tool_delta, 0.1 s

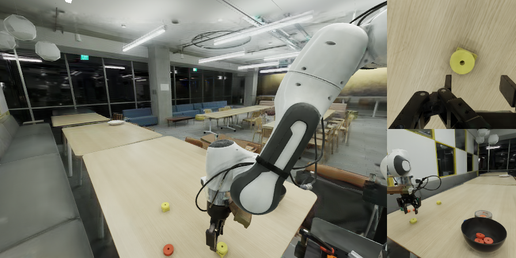R 73 489 418, 0 100 0, -46 0 -89, 61. Camera 547, 0 24 97, 100 1 0

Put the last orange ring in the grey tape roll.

R462535483500501449499
